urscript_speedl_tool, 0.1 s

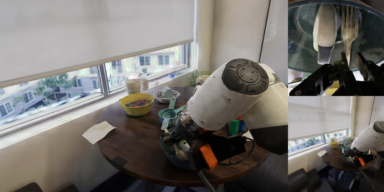R 67 358 458, -25 78 57, -92 -1 -39, 22. Camera 423, -3 39 92, 100 9 0

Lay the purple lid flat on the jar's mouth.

speedl(in_tool([-0.022, -0.001, -0.031, 0.00, 0.00, 0.00]), a=5)
rq_move(190)
